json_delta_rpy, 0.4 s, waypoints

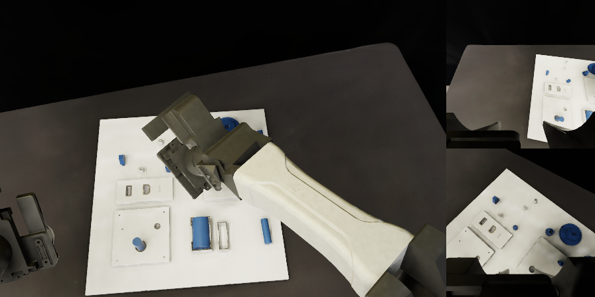R 418 -25 98, 46 24 -86, 50 -87 2, 44. L 336 252 210, 71 1 -70, -1 -100 -2, 74. Camera 146 -1 754, 44 -11 -89, -25 -97 -1

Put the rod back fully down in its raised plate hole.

{"right": {"position": {"x": -74.3, "y": 138.5, "z": 11.2}, "rotation": {"roll": -0.4, "pitch": 3.0, "yaw": 17.1}, "grip": 0.59}, "left": {"position": {"x": -0.3, "y": 0.0, "z": -0.1}, "rotation": {"roll": 0.0, "pitch": 0.1, "yaw": 0.0}}}
